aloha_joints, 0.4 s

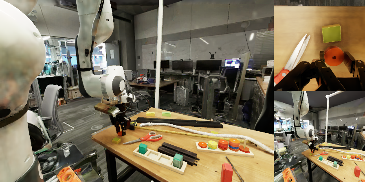R joints 30 28 1 -139 -9 168 30, 407 259 37, 2 -1 -100, -17 99 -1, 35. Camera 65 -299 395, 62 76 -21, 77 -64 -3
[0.530, 0.490, 0.016, -2.425, -0.157, 2.939, 0.527, 0.43]

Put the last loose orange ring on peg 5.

[0.464, 0.260, 0.043, -2.492, -0.069, 2.782, 0.509, 0.01]
